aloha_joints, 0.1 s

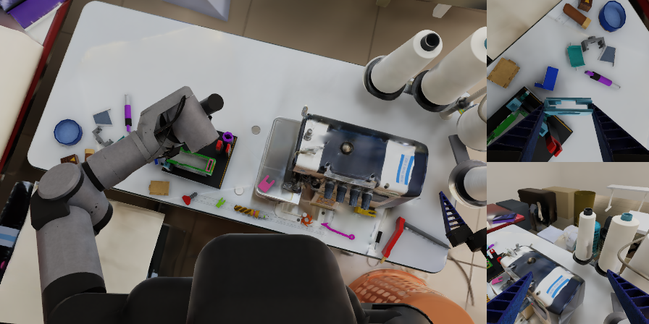R joints 76 -51 -52 -126 11 -41 -10, 243 -417 390, 89 36 -27, 38 -93 2, 103. L joints -57 34 -55 -84 38 107 -85, 401 234 115, 5 50 -87, 85 44 31, 64. Camera 145 -1 1159, 18 0 -98, 0 -100 0
[-0.992, 0.587, -0.952, -1.460, 0.657, 1.870, -1.481, 0.62, 1.324, -0.886, -0.910, -2.190, 0.194, -0.717, -0.180, 1.00]

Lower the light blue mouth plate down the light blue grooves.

[-1.038, 0.561, -1.027, -1.460, 0.658, 1.910, -1.391, 0.22, 1.324, -0.886, -0.910, -2.190, 0.194, -0.717, -0.180, 1.00]
